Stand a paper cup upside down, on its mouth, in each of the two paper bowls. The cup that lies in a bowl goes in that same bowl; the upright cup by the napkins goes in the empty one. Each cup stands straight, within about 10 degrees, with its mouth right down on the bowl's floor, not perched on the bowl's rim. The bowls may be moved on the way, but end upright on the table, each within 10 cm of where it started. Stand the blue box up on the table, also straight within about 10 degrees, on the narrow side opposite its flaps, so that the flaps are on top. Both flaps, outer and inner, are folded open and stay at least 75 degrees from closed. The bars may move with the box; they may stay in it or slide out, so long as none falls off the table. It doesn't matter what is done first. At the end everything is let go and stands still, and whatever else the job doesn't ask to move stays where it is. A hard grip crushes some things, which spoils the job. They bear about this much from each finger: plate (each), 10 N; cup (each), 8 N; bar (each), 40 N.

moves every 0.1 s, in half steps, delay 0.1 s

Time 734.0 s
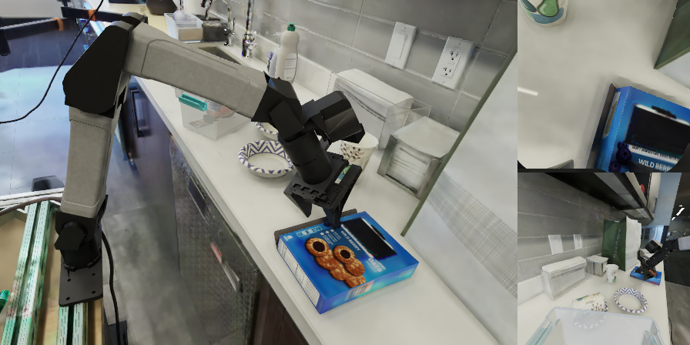C535 R542608368553582520565475429066

R501510502502506504508
R503508501502506504500
R503508501502506504500
R501508502502506504500
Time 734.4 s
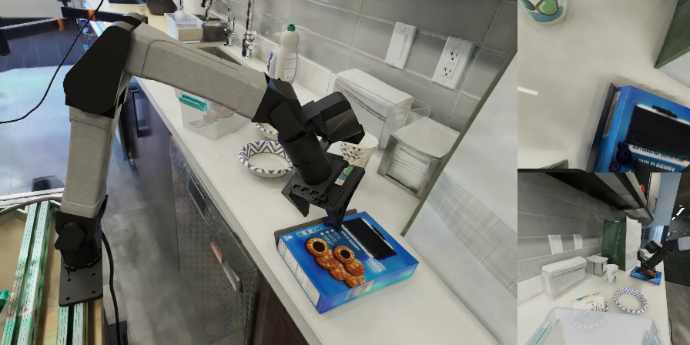C535 R542608368553582519565475429074

R501508502502506504500
R501508502505506504500
R501508502505506504500
R501508502504504503500
R501508502
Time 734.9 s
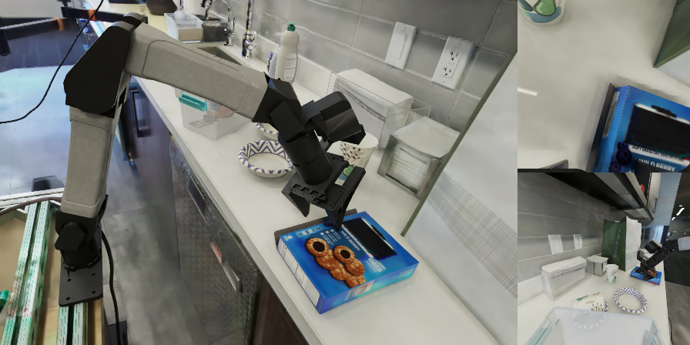C535 R543608368554582519564475427074

R501508502
R500508500
R500506500
R500508500
